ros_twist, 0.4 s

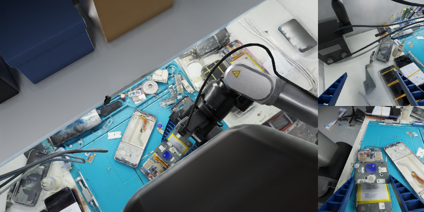R 223 -109 29, -15 77 -62, 98 19 1, 71. L 249 409 155, 76 -33 -56, -40 -91 -1, 101. Camera 138 0 793, 27 -18 -95, -56 -83 0

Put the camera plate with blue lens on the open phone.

right_twist: {linear: {x: 0.000, y: 0.002, z: -0.051}, angular: {x: 0.02, y: 0.01, z: -0.03}}
right_gripper: {position: 0.083}
left_twist: {linear: {x: 0.000, y: 0.000, z: 0.000}, angular: {x: 0.00, y: 0.00, z: 0.00}}
left_gripper: {position: 0.101}
